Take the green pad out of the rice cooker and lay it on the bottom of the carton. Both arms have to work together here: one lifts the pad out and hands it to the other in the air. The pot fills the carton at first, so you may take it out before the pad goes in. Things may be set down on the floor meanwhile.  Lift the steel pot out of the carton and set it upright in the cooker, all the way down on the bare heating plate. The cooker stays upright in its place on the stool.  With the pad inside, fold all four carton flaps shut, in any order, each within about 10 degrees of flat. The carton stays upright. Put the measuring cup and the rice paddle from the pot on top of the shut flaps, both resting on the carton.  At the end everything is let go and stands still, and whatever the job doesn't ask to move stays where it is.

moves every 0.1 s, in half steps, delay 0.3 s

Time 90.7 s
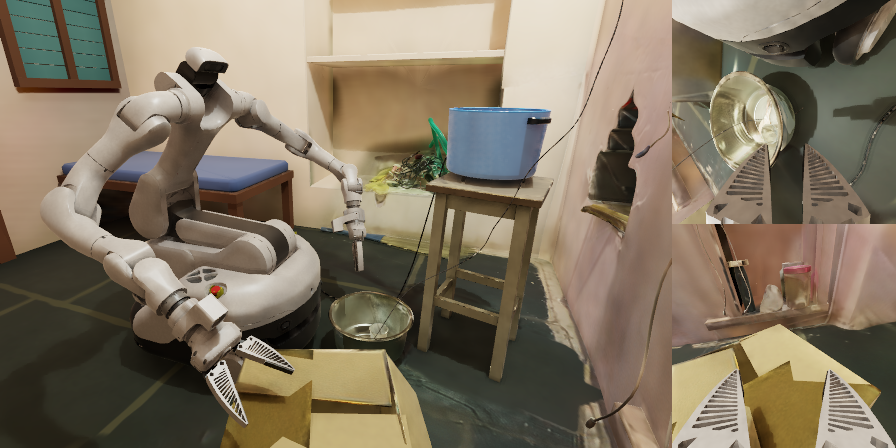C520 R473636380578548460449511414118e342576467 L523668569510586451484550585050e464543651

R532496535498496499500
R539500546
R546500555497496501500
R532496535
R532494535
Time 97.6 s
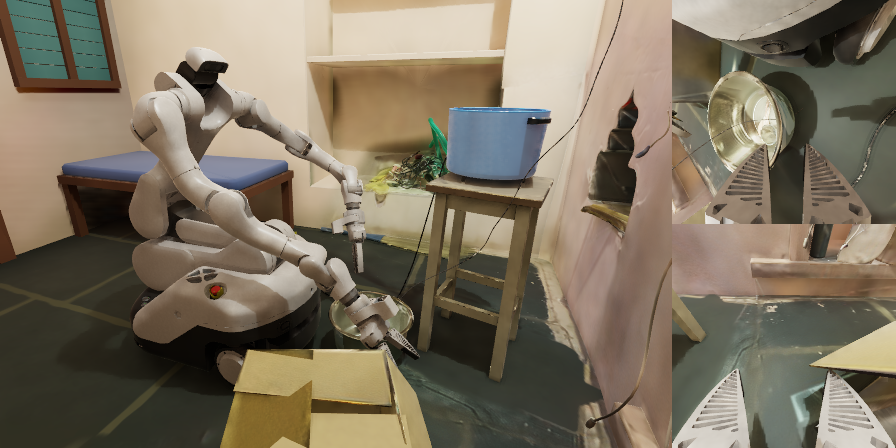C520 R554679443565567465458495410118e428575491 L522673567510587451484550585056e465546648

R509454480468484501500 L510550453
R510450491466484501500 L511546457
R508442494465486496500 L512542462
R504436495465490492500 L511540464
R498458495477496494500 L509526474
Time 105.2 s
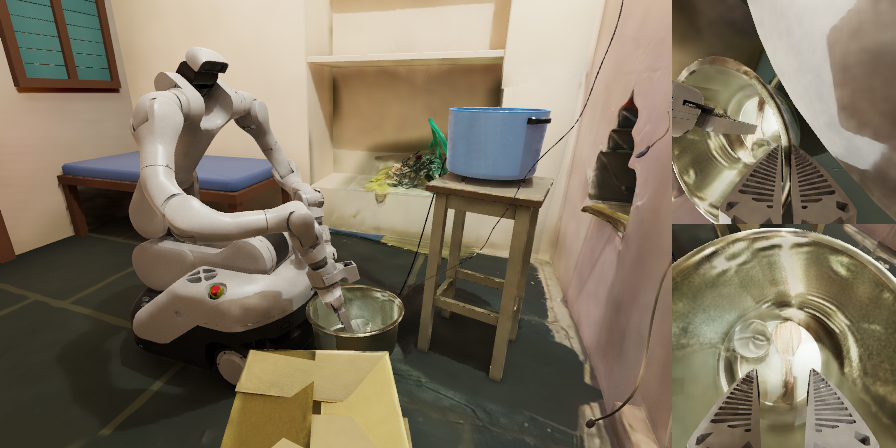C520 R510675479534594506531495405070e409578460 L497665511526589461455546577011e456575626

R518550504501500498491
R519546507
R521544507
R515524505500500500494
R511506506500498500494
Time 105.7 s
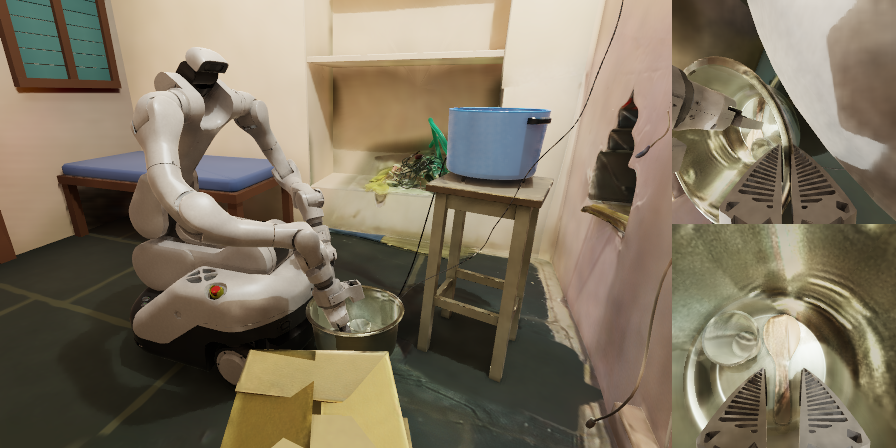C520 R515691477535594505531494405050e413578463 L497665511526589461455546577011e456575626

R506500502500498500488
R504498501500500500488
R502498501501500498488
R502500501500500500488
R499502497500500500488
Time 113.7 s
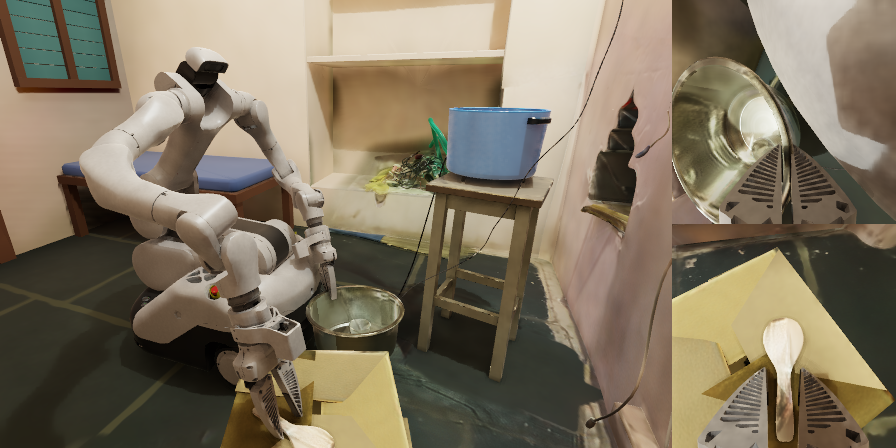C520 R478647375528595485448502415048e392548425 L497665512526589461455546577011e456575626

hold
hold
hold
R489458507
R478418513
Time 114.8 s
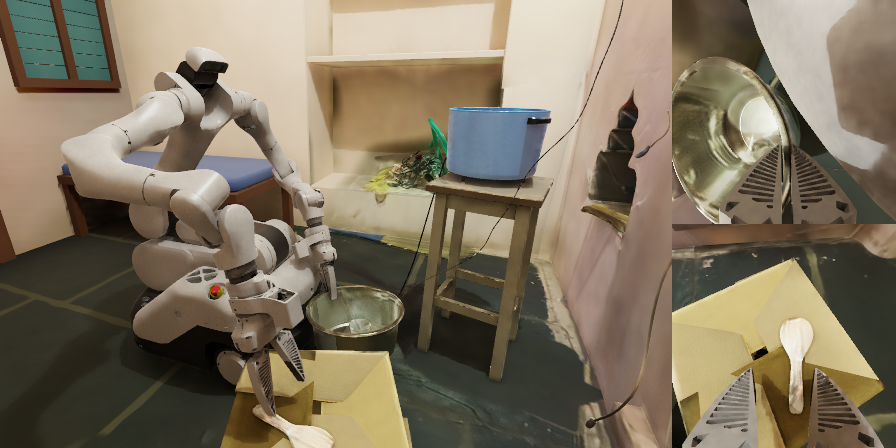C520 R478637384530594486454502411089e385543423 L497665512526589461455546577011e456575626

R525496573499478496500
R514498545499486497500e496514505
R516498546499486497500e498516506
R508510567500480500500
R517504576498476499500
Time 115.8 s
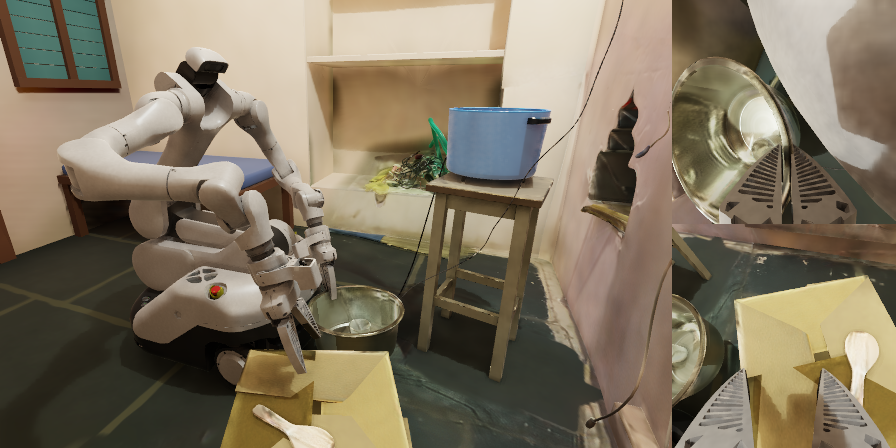C520 R487636410537593494480502402102e382546424 L497665512526589461455546577011e456575626

R516500550499484497500
R521502561499482497500e511520510
R523502578501478496500
R517500555501484496500
R513506553501484498500
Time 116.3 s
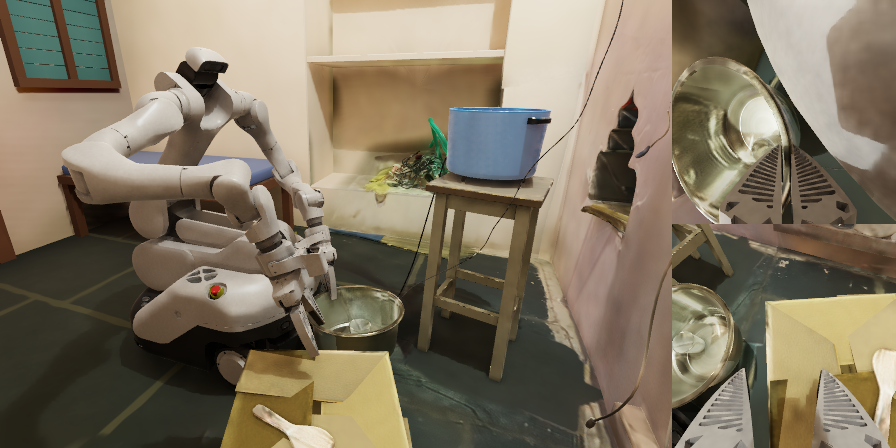C520 R491636425539592499496500400102e384548425 L497665512526589461455546577011e456575626

R517510565498480499500
R525506579499478497500
R519500554501486498500
R517504553501484498500
R521510561499480497500e518504502
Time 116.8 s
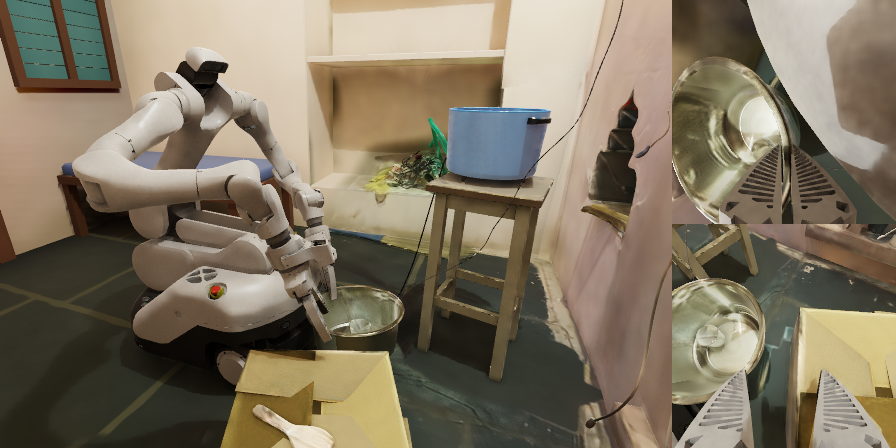C520 R496637439541591504511499401102e387552427 L497665512526589461455546577011e456575626

R526512577499478496500e522504504
R526496545500486494500
R526500547499486496500
R523510559499482496500
R525514579501476496500
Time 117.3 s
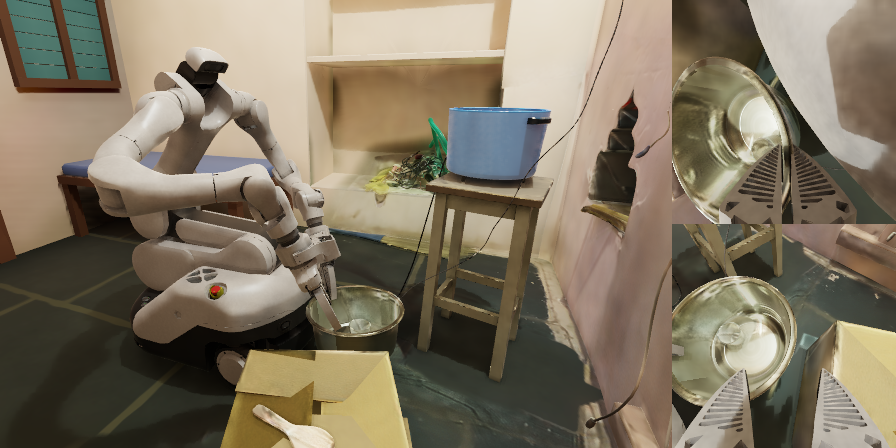C520 R500640452541591509524499403102e391555429 L497665512526589461455546577011e456575626

R518506551501484498500
R522504550499486496500
R522512559499482497500e527502508
R523514578501478496500e535504510
R529498544499486496500
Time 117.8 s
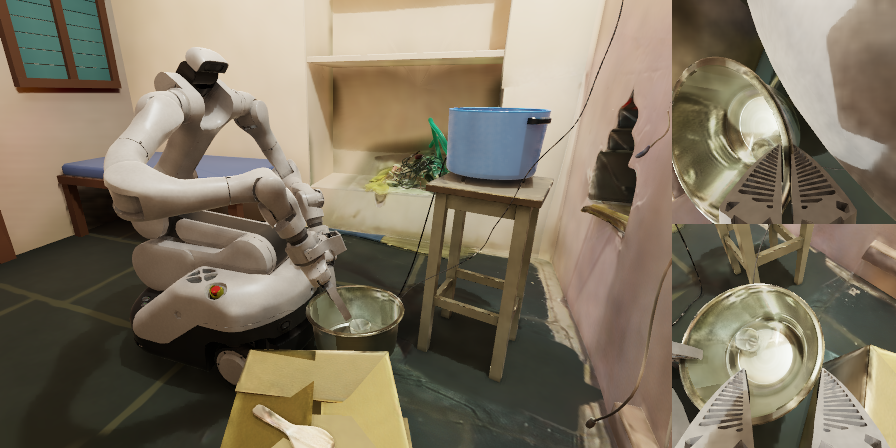C520 R505643464543589514537497407102e397558432 L497665512526589461455546577011e456575626

R524502547499486496500
R523512559499482497500
R524512570499480496500
R521504548499486496500
R516504540501488498500
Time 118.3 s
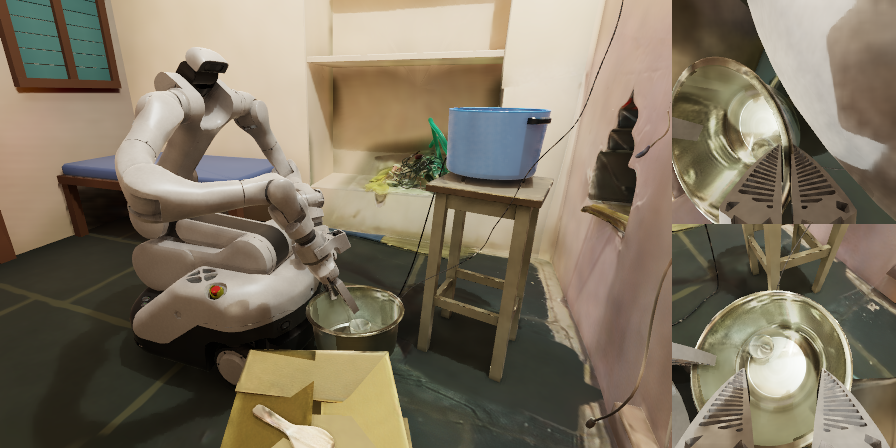C520 R509648479541589520551496414102e402559434 L497665512526589461455546577011e456575626

R516506538501488498500
R516504538499488497500
R513502530499490497500
R510500525501492498500
R508500520
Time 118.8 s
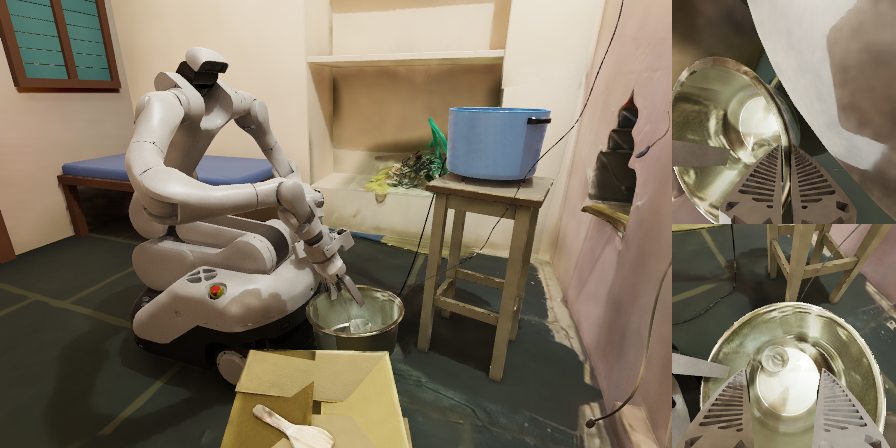C520 R512650489541588524559495419102e407561437 L497665512526589461455546577011e456575626

R507502515500496500500
R506502513498494499500e513490498
R504500512e512488496
R511494510
R510498508501496498500
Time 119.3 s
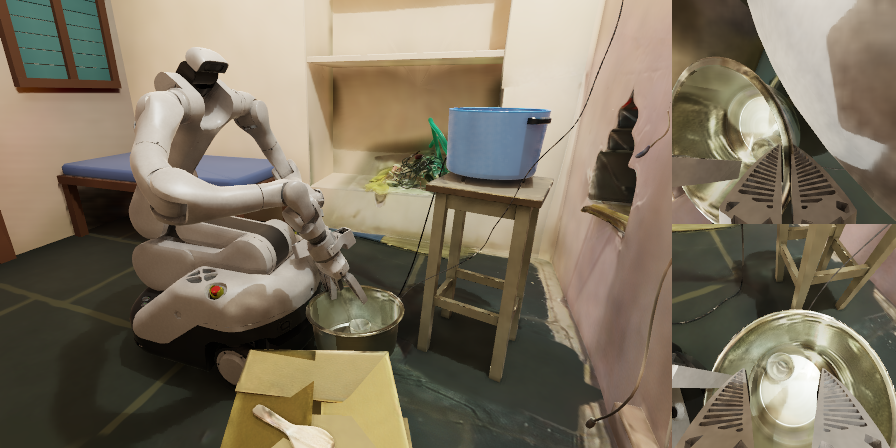C520 R514651494540588526563494422102e410562439 L497665512526589461455546577011e456575626

R503500510
R503498503
hold
hold
hold
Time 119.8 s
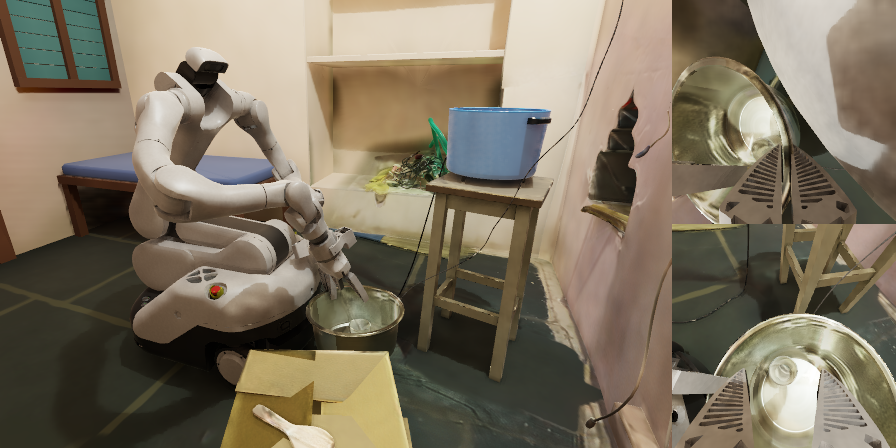C520 R515651496540588527564494424102e412561439 L497665512526589461455546577011e456575626

hold
R504530501498494499500
R508560501497490501500
R510568501499488502500
R514564503502488501500
R514568503502488501500
R512564502499490502500
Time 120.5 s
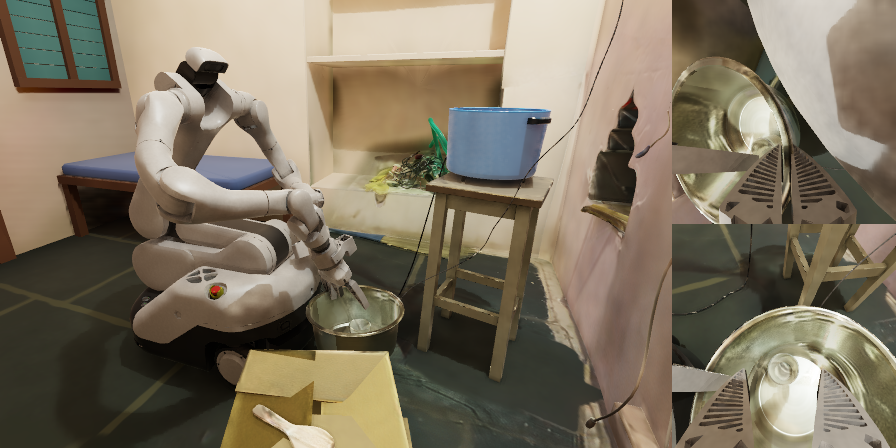C520 R516661496538588528569493428102e413562441 L497665512526589461455546577010e456575626

R513564505499490502500
R514566507500490500500
R516558510500492500500e516528546
R511552517e513528547
R508550524
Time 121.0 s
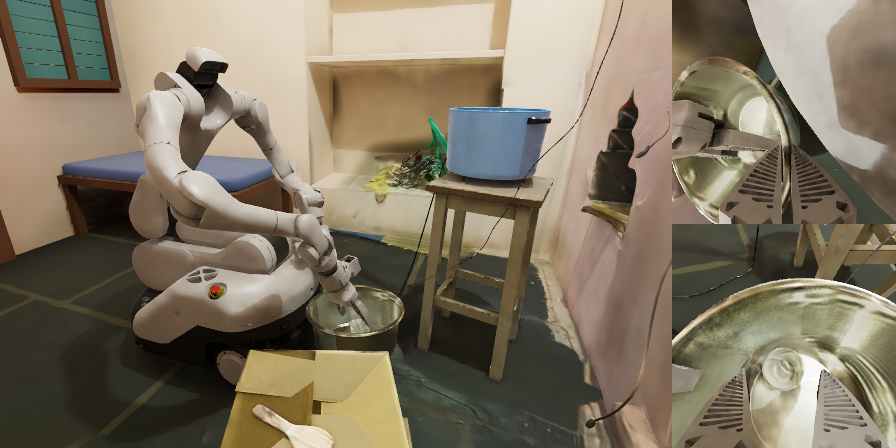C520 R519678495534589531576494435102e417566448 L497665512526589461455546577010e456575626

R511548523
R504530518502498501495
R498514512502498501495
R494506504500500500494
R493504502499500502494
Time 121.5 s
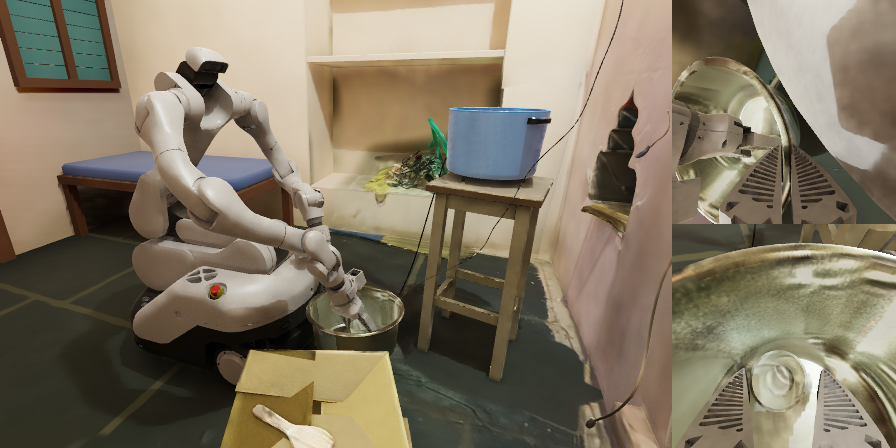C520 R523688498534589532577494436101e421570457 L497665512526589461455546577010e456575626

R494504500499500502495
R496504499499500502494
R497502501500500500494
R497500501500500500494
R498500499500500500494
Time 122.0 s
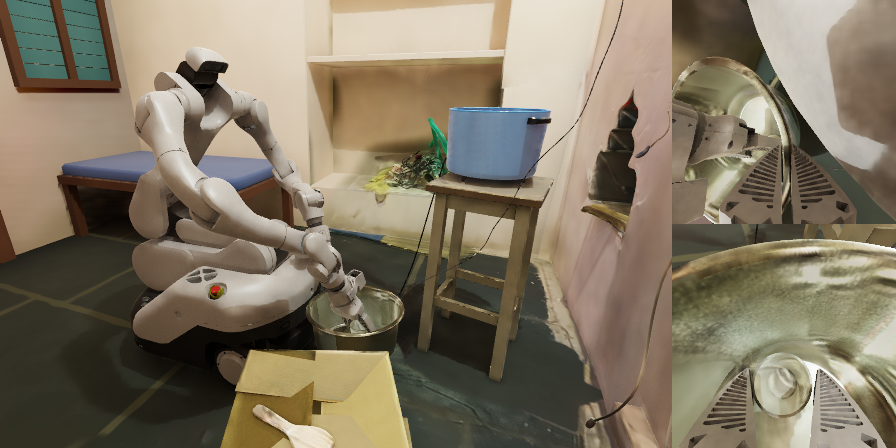C520 R522689499533589532577494436090e421571458 L497665512526589461455546577010e456575626

R501502498500500500494
R501502498500500500494
R500500500500500500495
R498500499500500500507
hold
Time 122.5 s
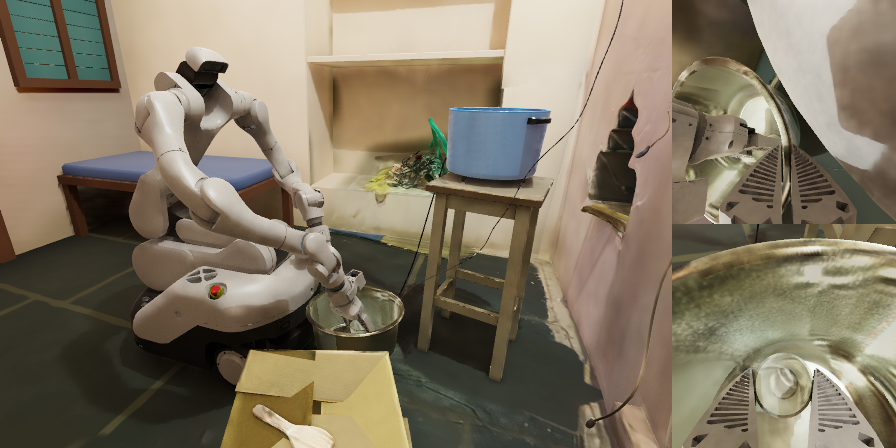C520 R522689499533589532577494437084e421571458 L497665512526589461455546577010e456575626

hold
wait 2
R499476502
R499450504
R506422502
R509410499
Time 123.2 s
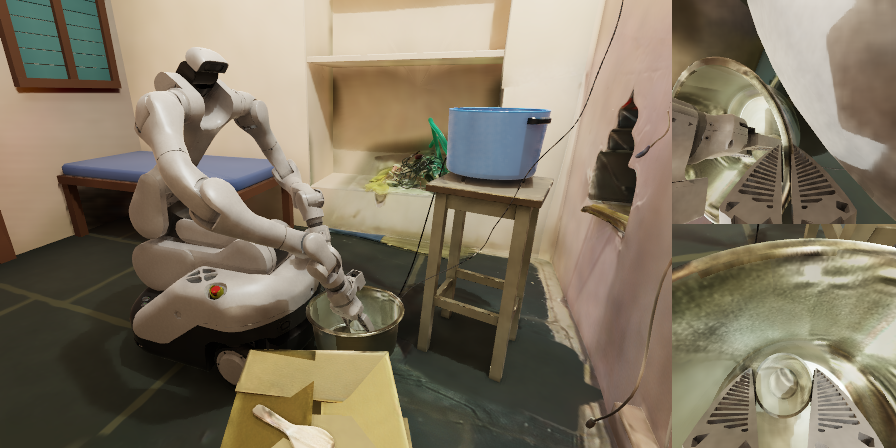C520 R521688499532589532577495437084e421570456 L497665512526589461455546577010e456575626

R509398499
R506388500
R506382502e498474470
R506384502e500478477
R495392507
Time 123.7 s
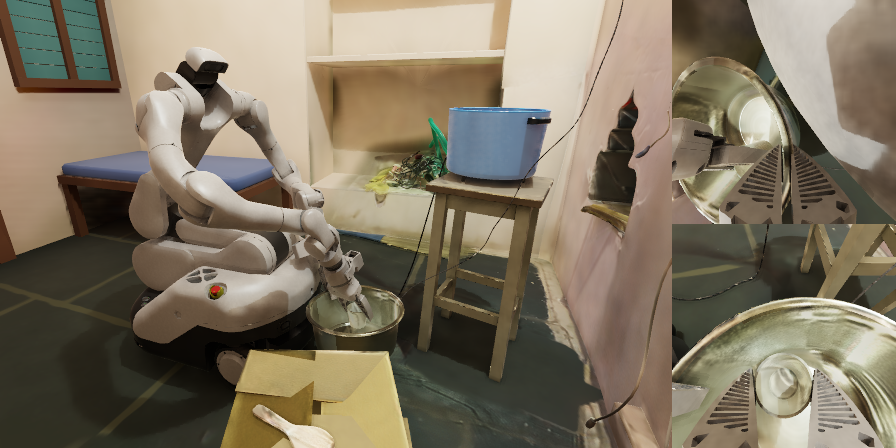C520 R520670501532589533577495437084e419565448 L497665512526589461455546577010e456575626

R493392508
R502428505
R504470501
R501492503
R501492504
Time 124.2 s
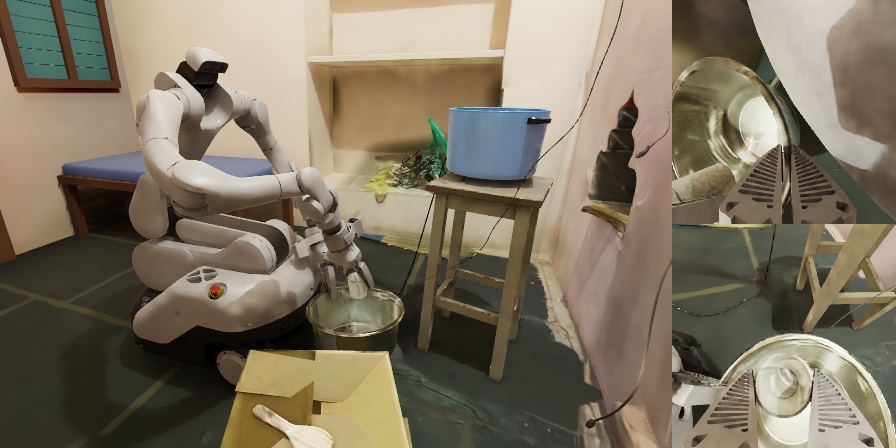C520 R520644502533589532577494436084e420559442 L497665512526589461455546577010e456575626

R501492504
R502492505
R503494503
R501496503
hold
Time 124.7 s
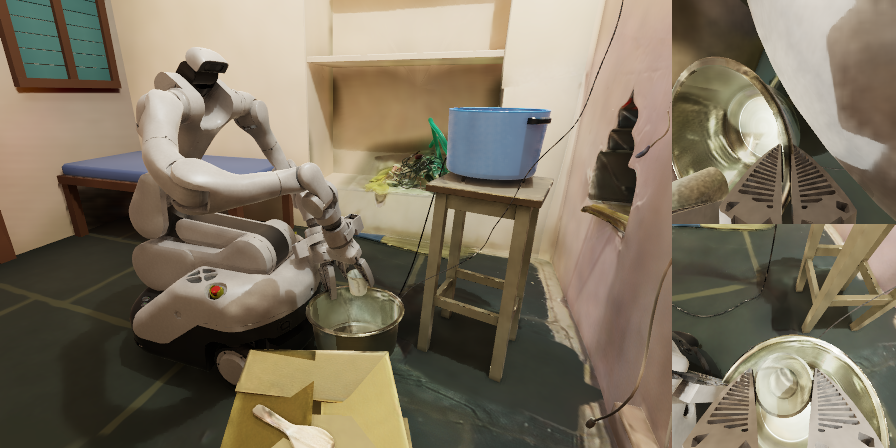C520 R520643501533589532577494437084e420558442 L497665512526589461455546577010e456575626

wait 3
R488492474500506500500
R476484449502512501500
R466490428499514502500
R463494425499514502500
R465490426499514502500 Le512490502
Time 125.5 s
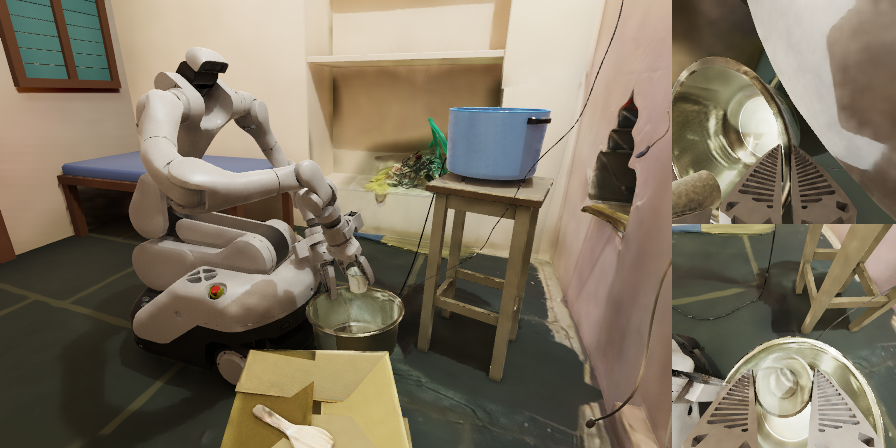C520 R519639498534588532575495434084e418556439 L497665512526589461455546577010e456575626

R464492428499516502500 Le516488503
R464492428499516502500 L506498502
R460494426499514502500 L504500501
R462492427499514502500
R464490428500514500500
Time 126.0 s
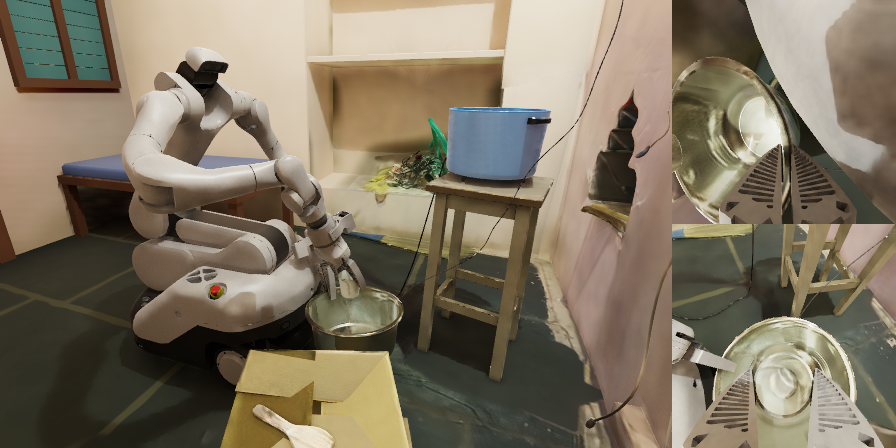C520 R512635484537588530567496426084e407554432 L497665511525589461455546577010e458574626

R464492428500514500500
R464494428499514502500 Le514490503
R465498430499514502500 L511474506496508499490e521472524
R467498431500514500500 L529442514492514493490
R465500430500514500500 L536430517491516488490
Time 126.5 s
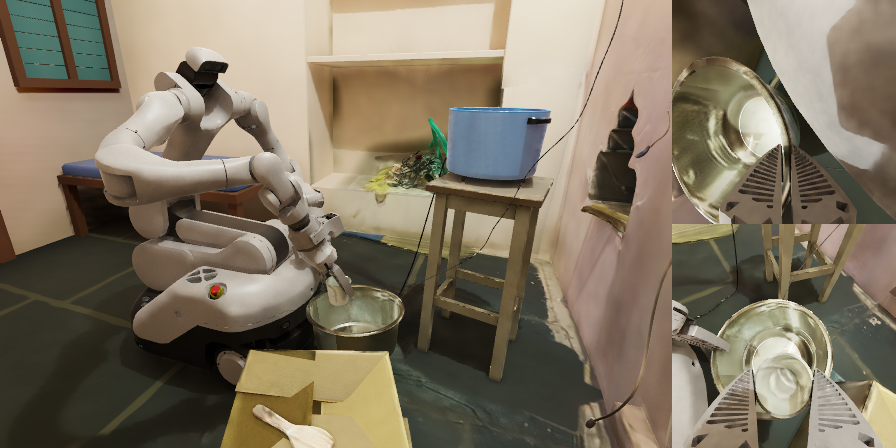C520 R504631467540588526559498419084e395548426 L497665511525589461455546577010e458573627

R476502449500508500500 L515460516496512494490
R476506449499508502500 L518460515496512494491
R471506443499510502500 L522444516494514494491
R467506433500512500500 L530432517493516491491
R474506453500508500500e466490501 L518458515496512494491
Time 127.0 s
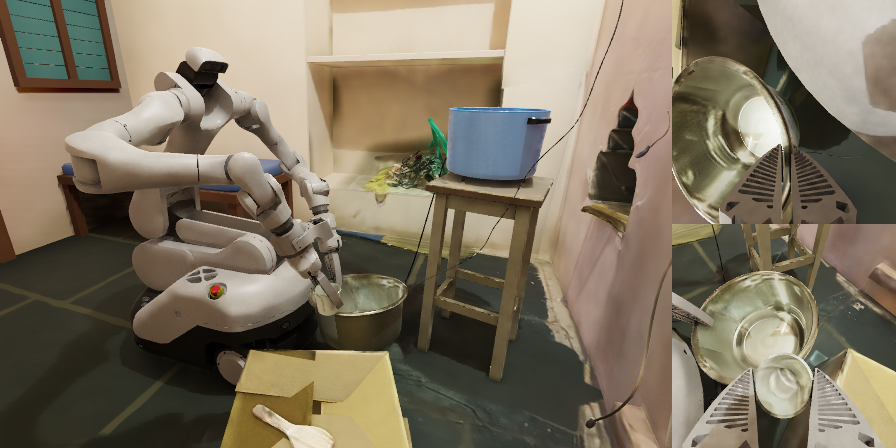C520 R497629452542588523550499414084e383541422 L503653514525585453466553578010e462564636

R473508450499508502500e470492502 L518458515494512494491
R455526448502508505500 L522446516492516493491
R457518436501510503500 L529436519493516491491
R472508452499508502500 L517460517498512495491
R460528475502506507500 L518458515496512494491
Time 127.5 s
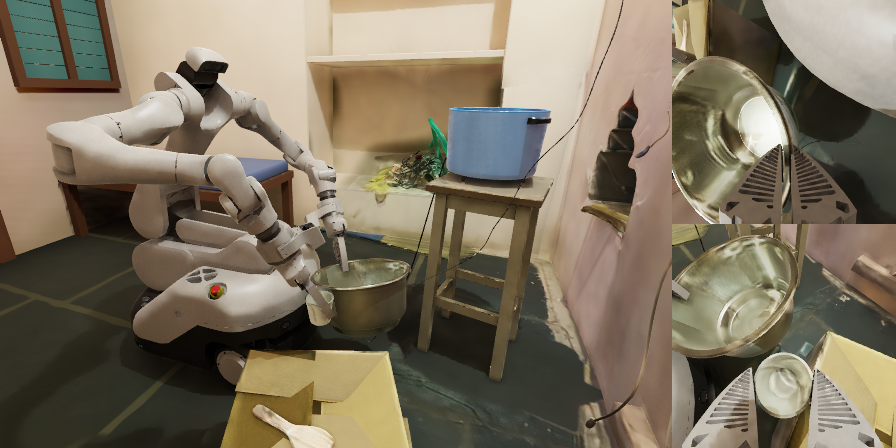C520 R491629439544588521543500410084e376537422 L509638517525579444479561577010e464553645

R471518475501506504500 L521446514494514494491
R466524471501506504500 L531434520493514491491
R466528482502504507500 L520458516496510494491
R468528482502504507500 L520458516495510496491
R478514473 L520446516493512495491
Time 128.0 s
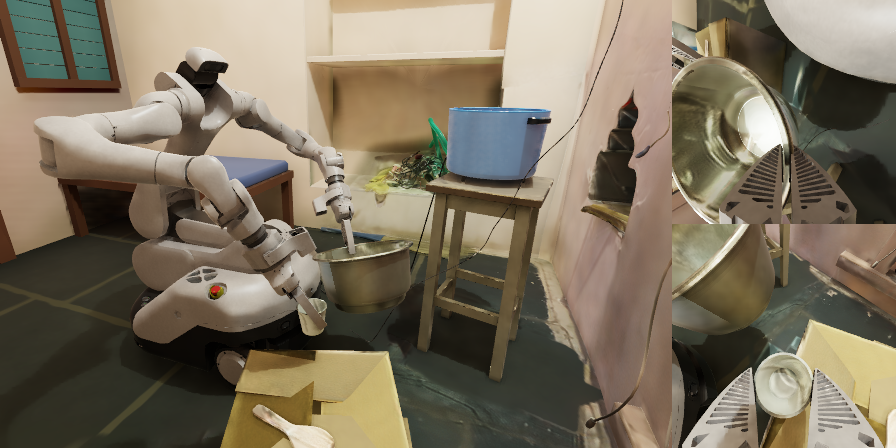C520 R488627429546587518538499407084e370535422 L515624520522574437492566575010e465541651

R478512467499504502500 L529432519494512494491e493470514
R476518479 L518456515497508497491e490492509
R471524475501504504500 L508464513496508499491
R471518462499506502500e480512510 L506452513496508501491
R467520454499508502500e477516511 L520432516494508498492
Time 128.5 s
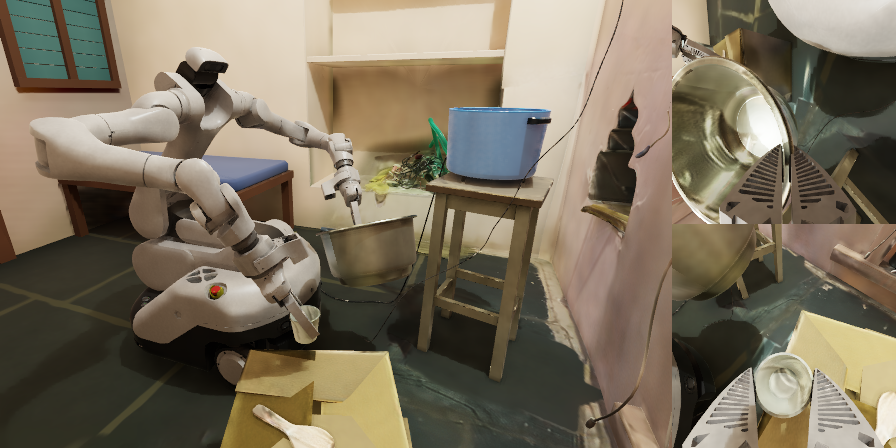C520 R485629425545587518535500406084e368536423 L521611524521570432502569572009e465533654

R459536477502504505500 L518452510497506497492e497500503
R470532483502502505500 L516450510496506499492e496510501
R480522478e494534511 L506450508495506502492
R482522472499502502500e493542514 L511436510496506501492
R491516484 L514450509
